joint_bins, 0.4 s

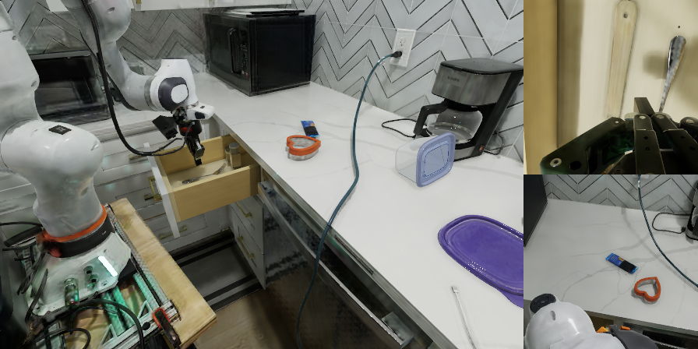R joints 31 0 -9 -153 -6 154 35, 389 153 -79, 2 -4 -100, 14 99 -3, 0. Camera 29 -605 418, 54 62 -57, 74 -67 -2

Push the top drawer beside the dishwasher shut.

139 89 153 114 118 96 150 0
